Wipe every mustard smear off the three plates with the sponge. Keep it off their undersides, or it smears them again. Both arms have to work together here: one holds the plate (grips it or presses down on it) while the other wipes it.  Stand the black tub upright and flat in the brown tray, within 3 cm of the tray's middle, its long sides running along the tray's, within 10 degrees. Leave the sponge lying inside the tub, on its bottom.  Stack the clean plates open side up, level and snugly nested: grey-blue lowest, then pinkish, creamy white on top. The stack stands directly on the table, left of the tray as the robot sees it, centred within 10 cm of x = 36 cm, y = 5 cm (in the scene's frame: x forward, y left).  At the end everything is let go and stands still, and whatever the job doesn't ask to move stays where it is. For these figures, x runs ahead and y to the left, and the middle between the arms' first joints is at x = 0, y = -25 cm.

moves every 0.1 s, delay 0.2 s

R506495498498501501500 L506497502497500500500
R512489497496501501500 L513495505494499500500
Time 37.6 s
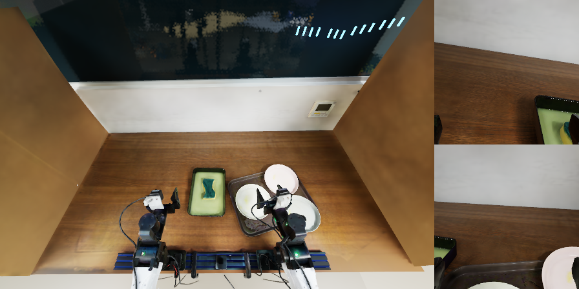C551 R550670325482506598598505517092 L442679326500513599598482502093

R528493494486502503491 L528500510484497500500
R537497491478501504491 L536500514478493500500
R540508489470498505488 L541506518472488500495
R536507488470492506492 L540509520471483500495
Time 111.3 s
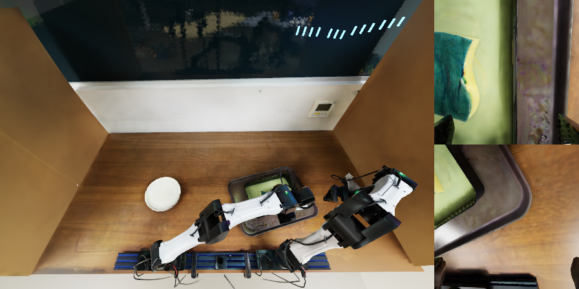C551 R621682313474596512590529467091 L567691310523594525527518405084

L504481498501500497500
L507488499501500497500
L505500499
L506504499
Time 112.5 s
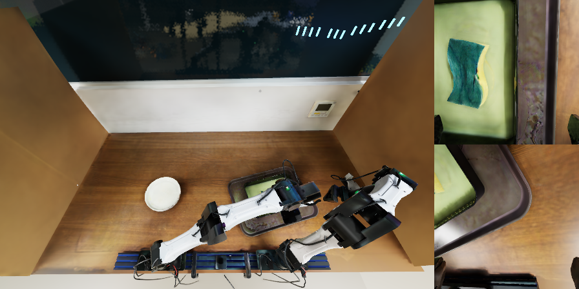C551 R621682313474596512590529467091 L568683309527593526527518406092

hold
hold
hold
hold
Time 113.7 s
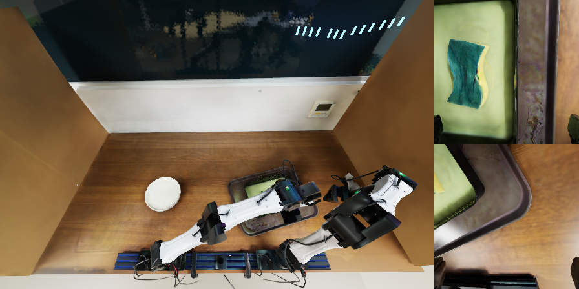C551 R621682313474596512590529467091 L568683309527593526527518406092

done
